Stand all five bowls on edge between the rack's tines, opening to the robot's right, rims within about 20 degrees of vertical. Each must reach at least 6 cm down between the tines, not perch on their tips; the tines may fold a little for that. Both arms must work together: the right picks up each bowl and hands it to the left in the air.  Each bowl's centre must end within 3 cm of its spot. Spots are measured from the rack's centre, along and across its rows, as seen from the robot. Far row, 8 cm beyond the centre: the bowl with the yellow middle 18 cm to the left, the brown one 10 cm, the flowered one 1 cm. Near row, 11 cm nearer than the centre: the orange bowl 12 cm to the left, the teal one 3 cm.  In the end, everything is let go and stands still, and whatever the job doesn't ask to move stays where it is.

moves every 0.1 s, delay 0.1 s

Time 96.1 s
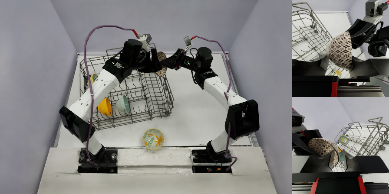C560 R516659394412499547533569564029 L509658384560549563579452462059

R500502501 L498495503
R500502501 L498495503
R508503496499500499512 L498495503
R516503491498501498512 L498495502
R527506483496503495509 L498495502
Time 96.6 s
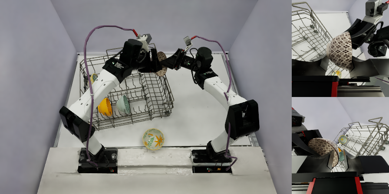C560 R516659393411499546533569564037 L509658384560549563579452462059

R534510477494504493500 L498495502
R535514471492506489500 L489496504501499501490
R530520467489507487500 L480496507500498503490
R521524462487507486500 L470497508499496505490
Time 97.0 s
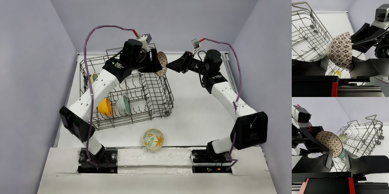C560 R524656386413503550538569562041 L509658384560550563579452462059

R517527461486508486500 L461498510498495507490
R514529461486508486500 L458502509497495509490
R512530461486508487500 L458506507496496510490
R509529459487507487500 L459508507495496511490
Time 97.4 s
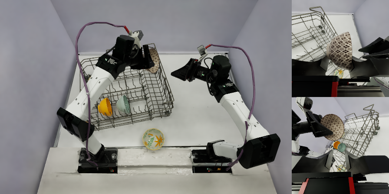C560 R529656372418514555548568555041 L498657388553553566584455469059

R509529459487507487500 L460511507495496512490
R509527460487508487500 L460514507494496513490
R509526461487508487500 L459516506493495514490
R509527461487508487500 L458516506493494515490
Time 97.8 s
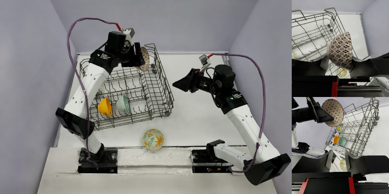C560 R530657358421523557556567549041 L486658391544560567589461476059

R509526461487509487500 L456516506493493516490
R509525462487509487500 L455517506493493516490
R509523462487510487500 L455517505492493517490
R510522464488511487500 L454518505492492517490
